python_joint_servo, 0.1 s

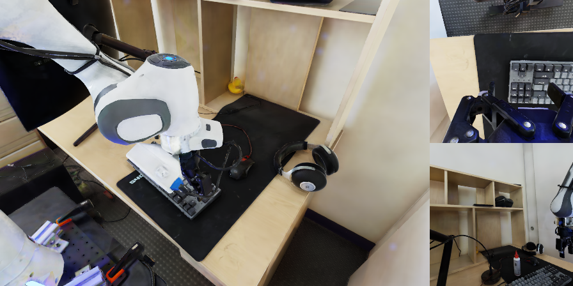R joints -28 -7 0 -156 0 151 -22, 357 -188 139, 2 0 -100, 13 99 0, 88. Camera 93 -465 622, 61 45 -65, 58 -81 -1
arm.servo_j([-0.482, -0.124, -0.006, -2.731, 0.005, 2.628, -0.381])
arm.gripper.move(0.088)

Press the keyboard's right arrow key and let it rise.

arm.servo_j([-0.483, -0.121, -0.006, -2.726, 0.001, 2.625, -0.376])
